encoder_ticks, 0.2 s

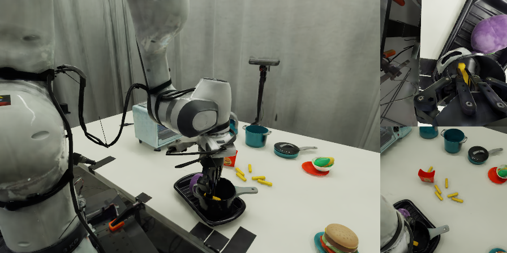R joints 0 9 -1 -156 -1 165 69, 393 -10 68, -2 0 -100, 93 36 -2, 11. Camera 26 -385 496, 57 73 -37, 79 -61 0
2044,2147,2037,269,2037,3924,2828,11

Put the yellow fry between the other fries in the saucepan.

2045,2184,2032,294,2029,3948,2830,0
